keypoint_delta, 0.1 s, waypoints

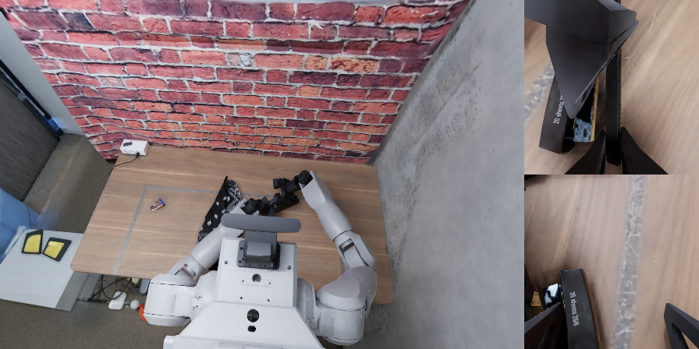R 103 1322 681, -64 76 -3, -5 0 100, 82. L 90 1327 600, 57 77 29, 44 0 -90, 12. Camera 1363, 2 85 52, 100 -2 0

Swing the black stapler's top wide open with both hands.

R501503502491499507508499516 L500500501494500511504500489
